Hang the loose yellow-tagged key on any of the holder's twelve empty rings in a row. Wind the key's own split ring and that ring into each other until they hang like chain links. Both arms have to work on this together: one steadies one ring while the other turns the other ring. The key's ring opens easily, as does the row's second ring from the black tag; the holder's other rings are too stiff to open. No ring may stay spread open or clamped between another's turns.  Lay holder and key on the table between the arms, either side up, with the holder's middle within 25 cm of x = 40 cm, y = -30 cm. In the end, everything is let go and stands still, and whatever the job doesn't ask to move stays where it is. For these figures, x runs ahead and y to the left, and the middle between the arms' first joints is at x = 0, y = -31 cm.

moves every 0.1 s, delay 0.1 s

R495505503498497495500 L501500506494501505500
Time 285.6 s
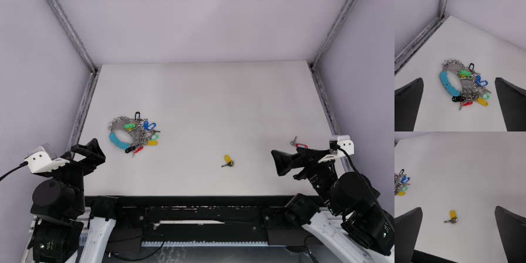C560 R561646319470513595591532525086 L410641320469503595590470531086

R489509506497494489500 L502499512487503510500
R485514509496492484494 L503499518481505514493
R481518511495490481494 L503495519479506516493
R481518511495488481491 L503493519481508516490
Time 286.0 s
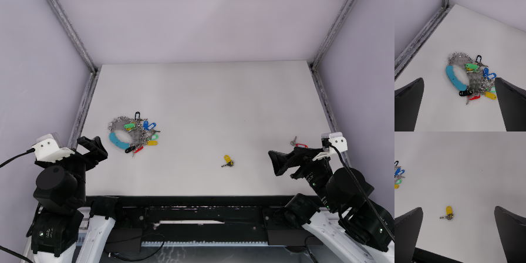C560 R558650320468521592593522528081 L409643325468518593592484535080

R481515511496487482495 L505492520481510515495
R481514511497486483493 L504494522481512515492
R479514511497485484500 L503495524481512514495
R479516510498483485494 L502499526481513513492
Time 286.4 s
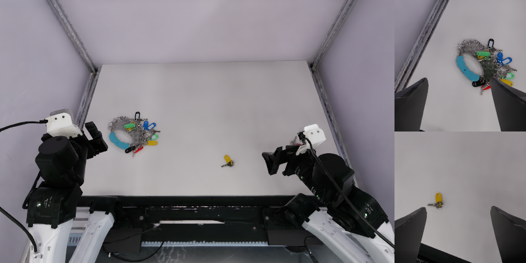C560 R555655323465533587593509534074 L409644331471533590595502530072

R480516511498483485500 L503500528481515513500
R482517511498483486493 L501502530481516511493
R482517511497483487495 L499503532481516511500
R482518511497482488493 L498506533481517509492
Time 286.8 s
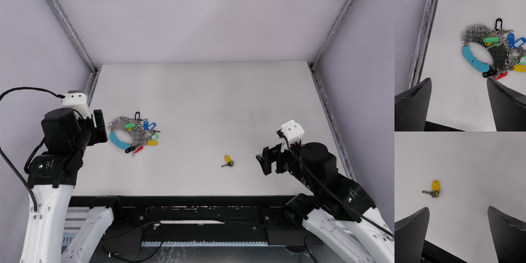C560 R551662325459545579588498547067 L409647341476552582597518517064

R483519510497481488500 L498508534482518508495
R483519510497480490493 L497511534483518506491
R483520509498480491495 L495514534483518505495
R486513507499484494500 L498506524489515503500
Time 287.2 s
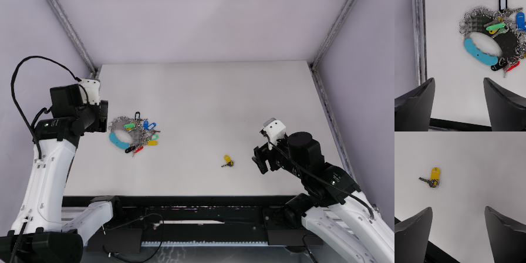C560 R547670327454557568579491560059 L406655352483570569597526498055

R487513506500484495495 L497508524490515502495
R488512506500484496495 L496511523490516501495
R489511507500486497500 L496509523491514500500
R489515506498485497495 L495516525490515499494
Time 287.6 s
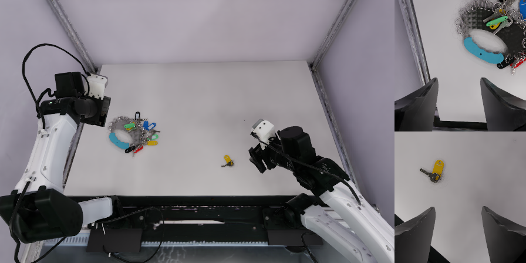C560 R545675329450563559570489571053 L404662360489580559595526482049

R489515505498484498495 L495520524490515498494
R489515504498484498500 L495519524491515497500
R489516503498484499494 L493523524491515496494
R488516502499483500495 L494525522491515495495
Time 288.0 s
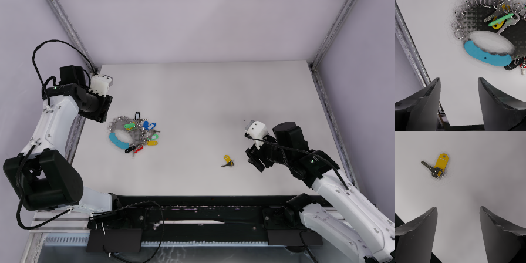C560 R543681330447570548559490580047 L400673368497589546592520467042

R489516503499483501500 L494526521491515494500
R489518502498482502495 L494528519492515493500
R489517502498482502495 L496526517493514493500
R489516501498483503500 L497521513494513493500
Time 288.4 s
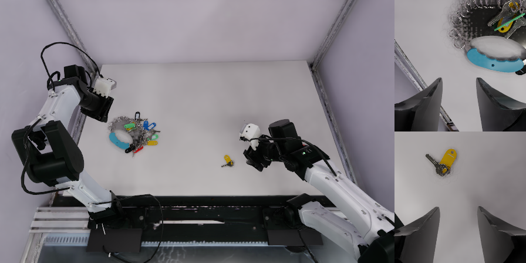C560 R542687330443573538550493587040 L397684373505593536590512457038

R491508500500487504500 L501508509498510495500
R491506499501488505495 L502504508499508495493
R491505499501489505495 L503502506500507495493
R492508498500489505500 L501504507499507494495
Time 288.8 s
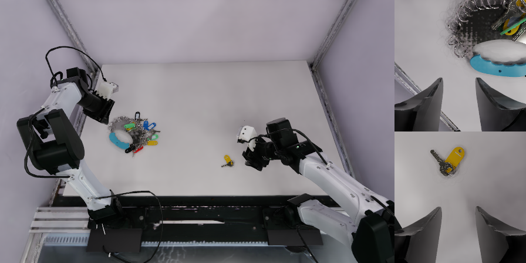C560 R541692331439573529539496592034 L396690376511595530586506450032

R493509498499490504500 L501507505498506494500
R494505498500492504500 L502502504499505495500
R493504498500492504500 L503499503500504496500
R494504498500493505500 L504497504500504496500
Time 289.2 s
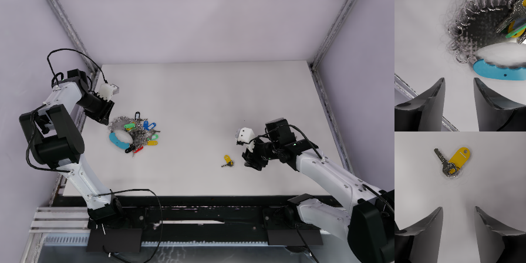C560 R540695331437574525534498594034 L394695376514595527585503447032

R494505497499493505500 L503499504500504495500
R495506497499493505500 L502501504499504495500
R494505497499493505500 L502501502499504495500
R494502497499494504500 L503497502500503496500
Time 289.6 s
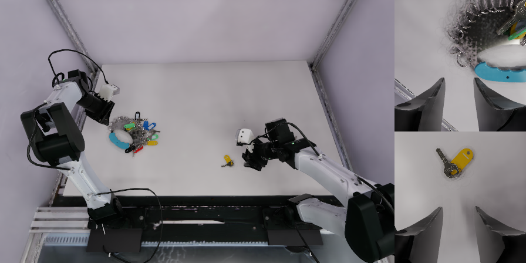C560 R540696331435573521530499595034 L394697377515595526584501446032

R495500497500495504500 L504494502501503496500
R495498497500496504500 L505492502501502496500
R495498497500497504500 L505492502501502496500
R496498497500498503500 L505492502501502496500
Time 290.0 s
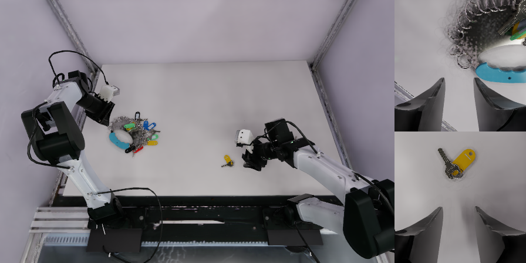C560 R539697331434572519527500596034 L394698377516595525583500445032

R497499498500498503500 L505492502501502497500
R498499498 L504493501501502497500
L503496500
L502498499
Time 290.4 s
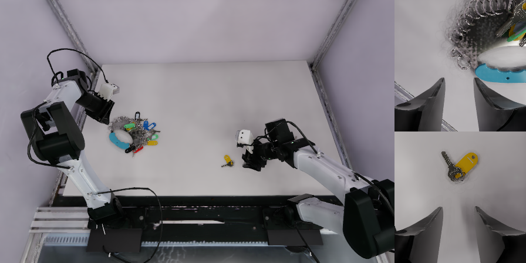C560 R539697330431570518526501597034 L395696378519595526582499443032

hold
hold
hold
hold
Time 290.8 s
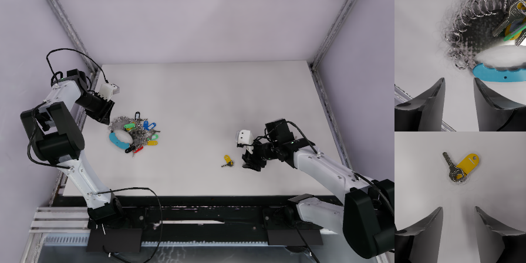C560 R538697330431570518525501597034 L395696378520595525582498443032

hold
R500500501493504501495 L499500501499504501500
R500501502486507502495 L499502502498509502500
R499501503480511504494 L499504502496513502500
R498498505476513505500 L501509500494516502500
R496494505476513506500 L501511497493517502500
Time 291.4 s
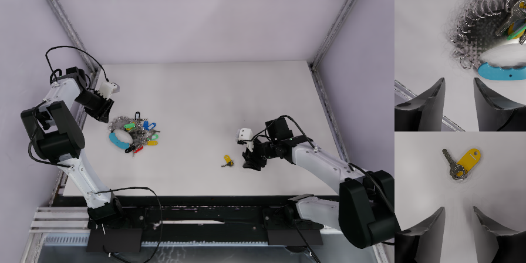C560 R539699330431571513532514594027 L394695380521595524577499436032

R495494504475513507500 L502511495493517503500
R495496502473514507500 L502509496493518503500
R495497501473514507500 L503509497493518503500
R495497501472514506494 L503509497492519504495
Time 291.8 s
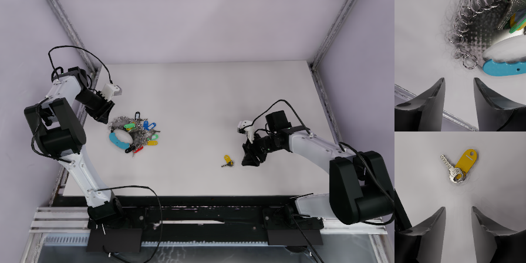C560 R539699332429570507541533585027 L393697381523596518568497427032

R495497501473514506494 L504510495492519504495
R495497502473514507493 L504510494491520505500
R495498501472514507500 L502509494491519505500
R495499502472514507500 L501509494491519505500
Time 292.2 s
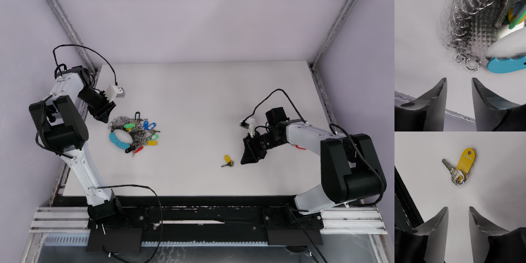C560 R538700333426567500548553569020 L394698382524597510555495417027

R495499502472513507500 L501510493491519505500
R495500502472513507500 L501510492491520505500
R495500503472514507500 L502510493491520505500
R495500503473513506494 L502509493491519505500
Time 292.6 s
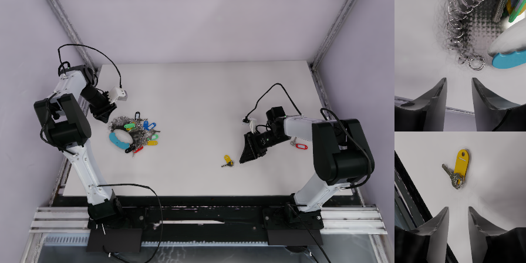C560 R537703334422562495552570549019 L394700383523597503541493409027

R495500503474513506494 L502509493491518505500
R495498502479510505500 L501508491491515505500
R495498503479510505500 L501507491491515505500
R495499503479511506500 L501507491491515505500
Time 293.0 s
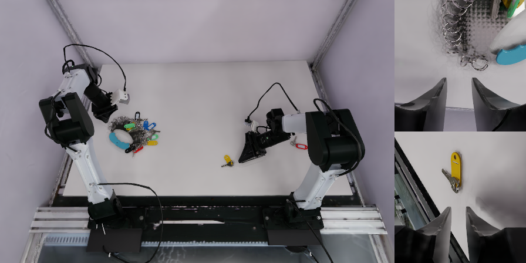C560 R537705334418557491553581526013 L394702384520598496526490404027

R496499504481510505500 L501507492492513504500
R497497503485507504500 L501506491493510504500
R497495504491504503500 L501505490493507503500
R497494505494503502500 L501504491494504503500
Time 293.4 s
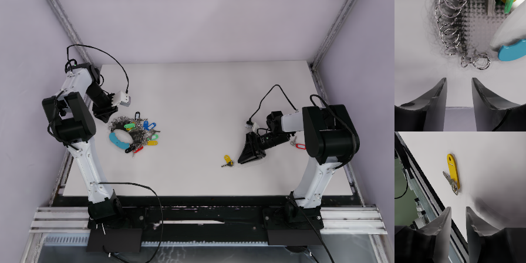C560 R536706334416553490552584512013 L394702385518598492518489402027

R498494503495502502500 L502504491494503503500
R498495502495502501500 L502504492494503503500
R499496502496501501500 L502504492495502502500
R499497500497501501500 L501503494496502502500
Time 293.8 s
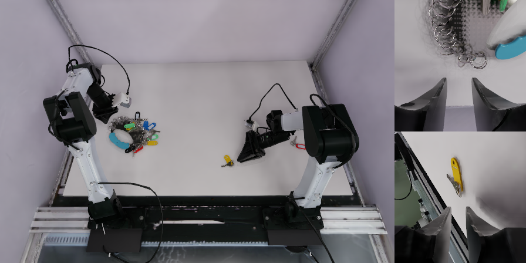C560 R536705335415552490551585510013 L394703383517598489516486402027

L499501497
R500500498 L499500498
hold
hold
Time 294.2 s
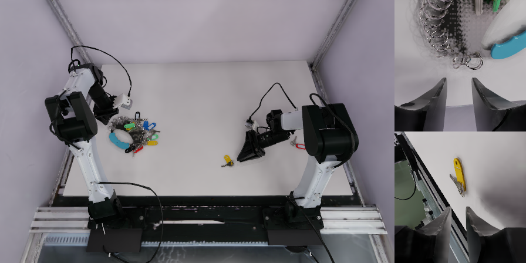C560 R535704336415551489551586507013 L394703382515598486515484402027

hold
R498502499 L499503500500499502494
R495504498 L498506500499499504494
R492506498 L498508500498499507494
R490507497 L497511500497498508500
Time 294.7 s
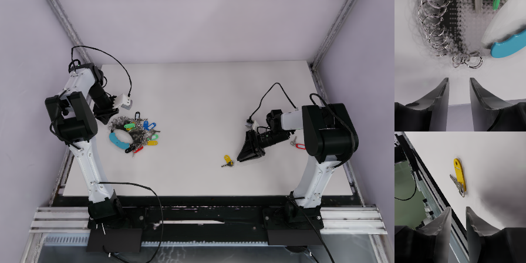C560 R535704336415551490551586507013 L394703382513598485514483402022

R488508496 L497513500496497509500
R487509495 L495513500497497510500
R490508496 L496511502499496508500
R492507497 L498507504501497505500
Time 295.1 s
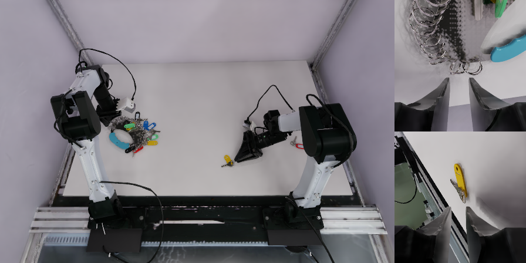C560 R532706335415551489551586506013 L394707381505598479515479403020

R495505498 L500506504502497503500
R495505497 L502508504502497502500
R495505496 L503508503501497502500
R495505495 L504508502501497501500
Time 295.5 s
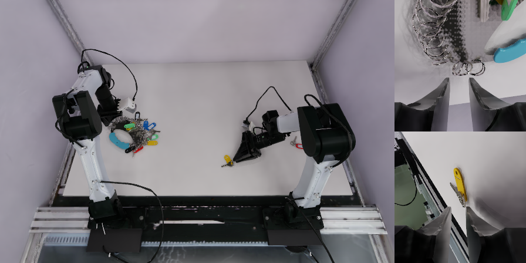C560 R532706336415551490551586505013 L394707382503598480516480403020

R495505495 L504508501
R495505495 L503507502501497501500
R495505495 L503506501
R495505495 L504507501
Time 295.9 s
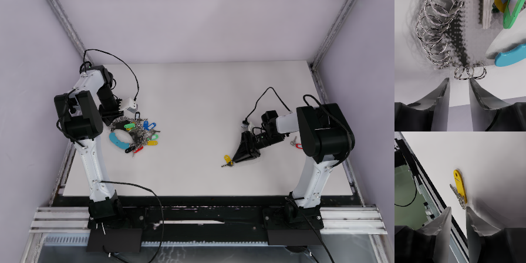C560 R531707336415551490551586505013 L395708382503598480516480403020

R495504495 L503506501
R496504495 L502506501
R497504495 L501506500
R497504495 L500506500
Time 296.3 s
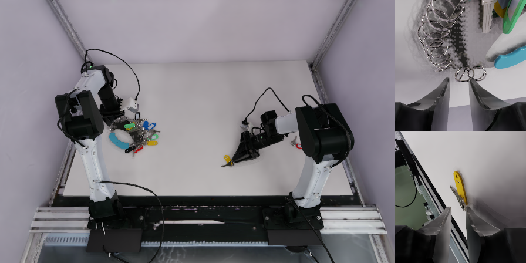C560 R531707336415551490551586505013 L396708383503598480516480403020

R497504495 L500506500
R498503495 L500506500
R499502498 L501506500
L501505501
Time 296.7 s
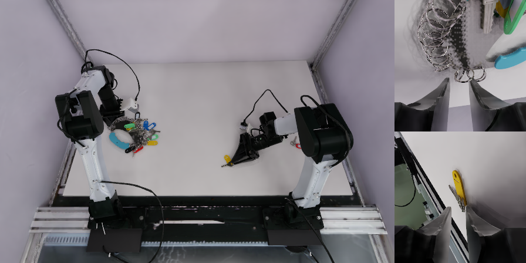C560 R530708334415551489551586506013 L396708382502598480517480404020

L502504501
L503503501
L503503501
L503503501
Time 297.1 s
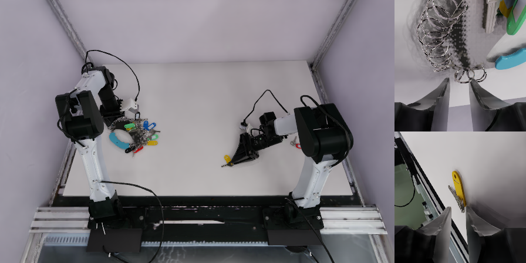C560 R530708335415551490551586506013 L395708382501598480519481404020

R499500500 L502503501503500493500
L500502501505499489500
R499500499 L499502501507498484500
R498501499 L500500502509498481500
L500495506512499479500
L500491507513500480500
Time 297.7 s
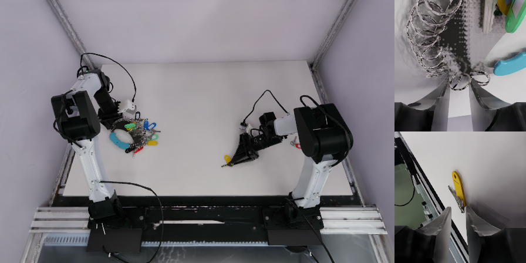C560 R530708334415551489551586507013 L395711380512598482520480404020

L501493507511501485500
L502495507508501490500
R500500500 L502495506506502494493
R501501500 L500495505505502496493
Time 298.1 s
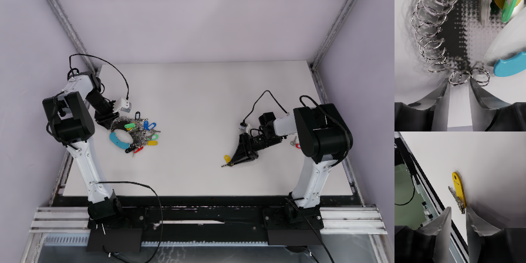C560 R529708334415551490551586507013 L394711380524596489521484404019

R501501500499500500495 L500495504505502497491
R501501500499500500495 L501494501504502496500
L501494500504502496495
R501500501 L500494500503501496500
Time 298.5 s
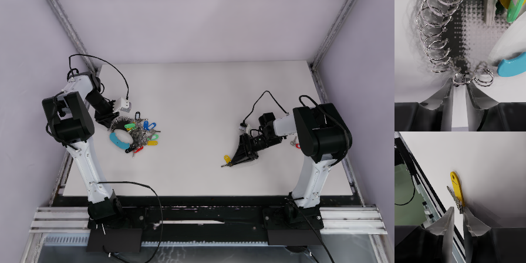C560 R529709334415551489551586506006 L394711381524597491520485403011

R501500501 L501494500503501497495
R502500502 L502493500502501497490
R501500502501500500495 L502492500502501497490
R501500502501500500495 L502491500502501497491
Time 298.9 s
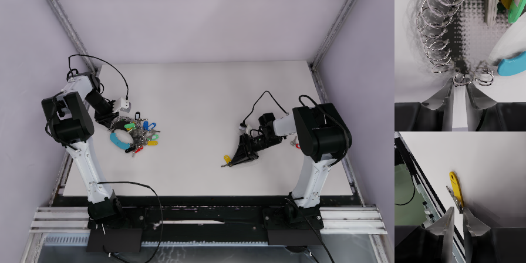C560 R529709334415551489551586505005 L394711381525597491520486403010

R500500502 L502491500502501497491
R501500503 L502491500502501497491
R501500502 L502491500502501497491
R501500502 L502491500502501497491
R500500502 L502492500502501497491
R500500502 L502492500502501497491
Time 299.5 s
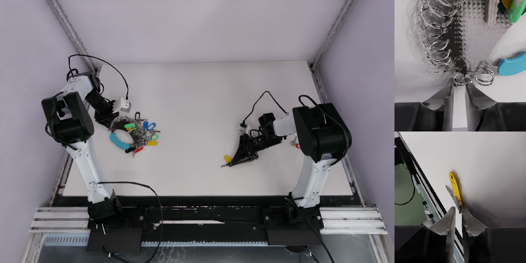C560 R529709334415551489551586506003 L395711381525596491519486403010

R500500502 L502492500
R500500502 L501493501
R500500502 L500494501
R500500502 L499495500
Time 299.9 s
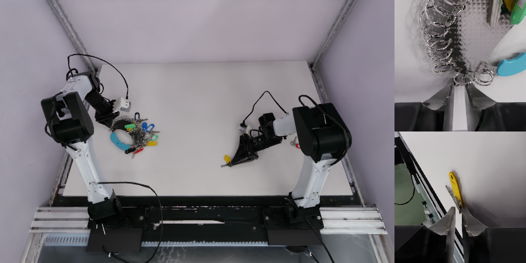C560 R529709334415551489551586506003 L396710381528596492518487402009

L498496500
L498496500
L498497500
L498499500
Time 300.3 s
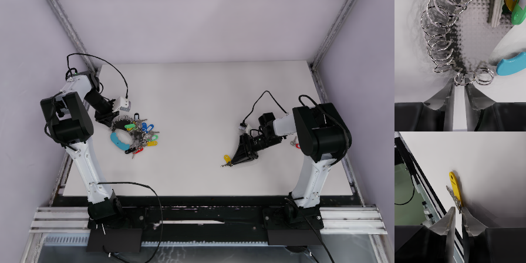C560 R529709334415551489551586507003 L396709381528596492518487402009

L498499500
L498499500
L498499500
L498499500
L498499500
hold
L498499500
L498499501
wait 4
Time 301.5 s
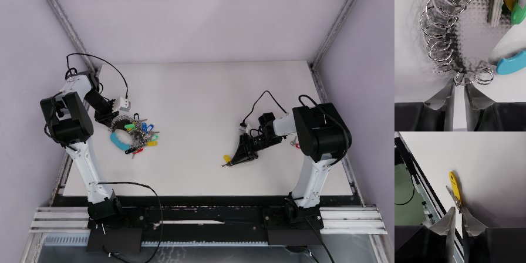C560 R529709334415551489551586507003 L396709381528596492518487402009

hold
hold
hold
L500501502
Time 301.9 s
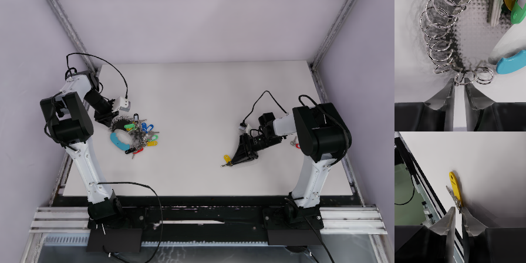C560 R529709334415551489551586507003 L396709381528596492518486403008

L500501502
L500501502
R500499500500500500514 L500499501
R500499500500500500506 L500498501501500502493
R500499500500500500506 L500496500
R500499500 L500494499
R500499501 L500494498501499502493
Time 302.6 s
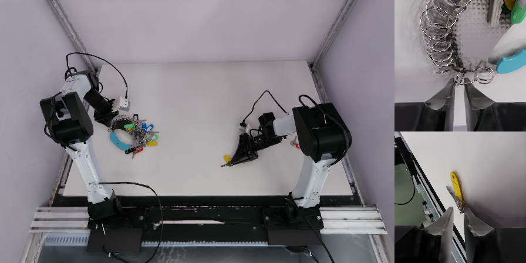C560 R529709334415551489550586506009 L395708381527596492518487403008

L500494497501499502493
R499499502 L501496496
R499500503 L502498495500500502494
R499500502 L503499494499500502495
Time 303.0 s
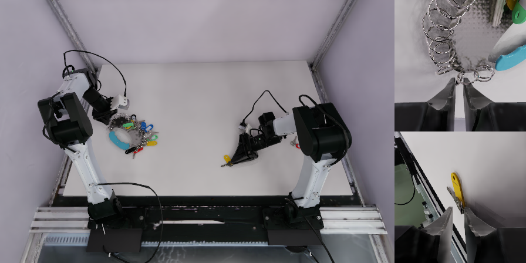C560 R529709335414551489550586507010 L395705382525597495520489403006

L503500493
L504500494499500502495
R500502499 L505500493
R500502499 L505500493499500502496
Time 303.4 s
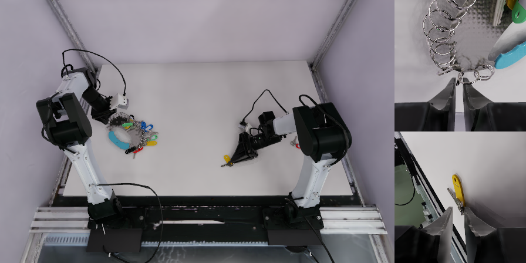C560 R529708336414551490550586508010 L394703381523597495521490403005

R500502499 L506500494
R500502500499500499491 L507501494498501502496
R501502500500500499491 L507501495
L507501494498501502497
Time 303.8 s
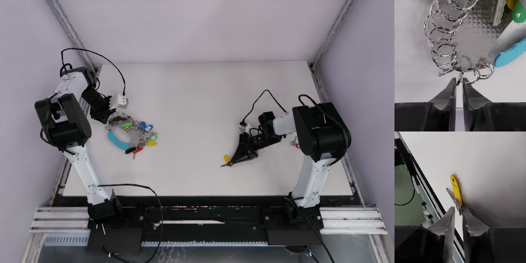C560 R529709336415551489551586507004 L394701380521598496522491403004

L507500494
L507499493499500502497
L507498493
L506500493
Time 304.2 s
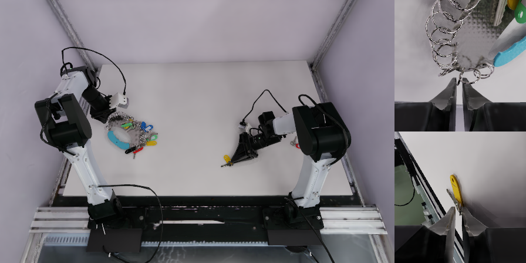C560 R529709336415551490551586507004 L394700380519598497523492403004

L506503494
L506505494
L506506494497501501498
L506506494497501500498
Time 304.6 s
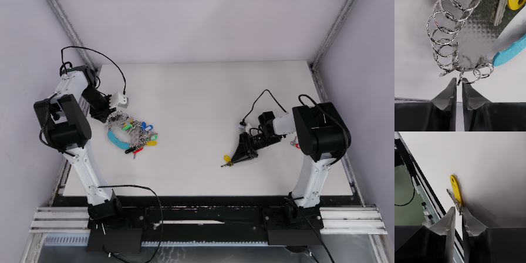C560 R529709336415551490551586507004 L394699380519598497523493403003

L506506494497501500498
L506506495
L505505496
L504504498
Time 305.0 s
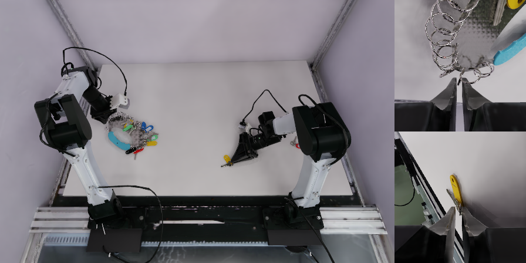C560 R529709336415551490551586507004 L395699379518598496522492403003

L502502500
L501502500
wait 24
R501493500 L508500502500504500498
R503486501 L516499504500508500498
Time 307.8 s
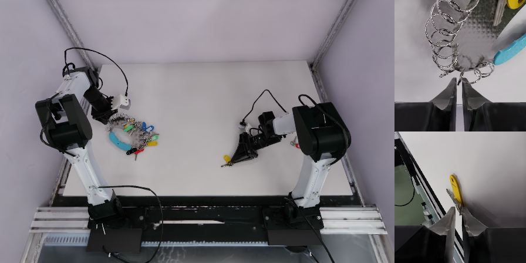C560 R529709336415551489551586507004 L396700378518598495522491403003

R506477502 L530499506500513500498
R508467506 L540498507500518500498
R512459512505502499498 L545497506500521500498
R514453518508503498498 L546497505500521500498
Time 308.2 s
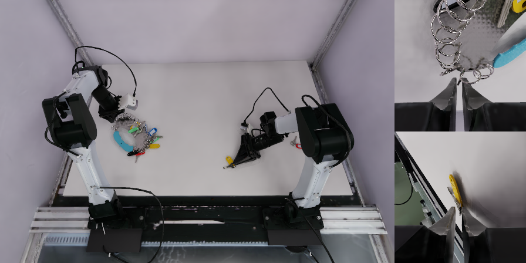C560 R533706334418555488555583507004 L407700381517598493508491401004

R509461515507503499498 L529497502500515500497
R509466513507503497498 L528497501500515500497
R508471511507503496498 L530497501500516501497
R506475510506503497498 L523497501500513501497
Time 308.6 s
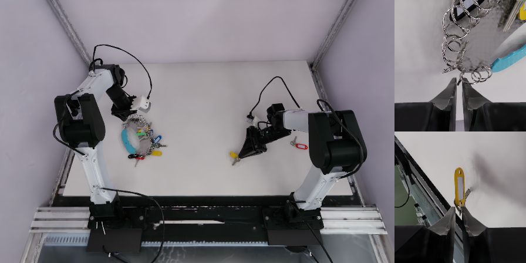C560 R536700337421561493560579512004 L417700382517598490495491401004

R507473515509504497498 L532497501500515501497
R508474517511505496498 L534498500500516501497
R505476515509504497498 L523499501501512501497
R506475516510505496498 L528499501501513501497
